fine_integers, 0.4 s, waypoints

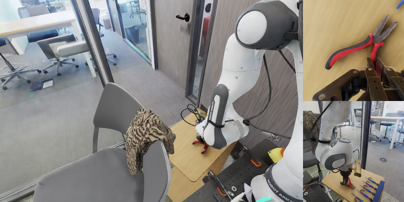R 316 -15 50, 1 5 -100, -84 -54 -4, 10. Camera 70 435 840, 65 -35 -67, -54 -83 -9
31613,-1533,4970,-27127,14789,174,998

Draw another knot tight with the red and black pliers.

31834,-2144,4758,-27258,14778,323,27
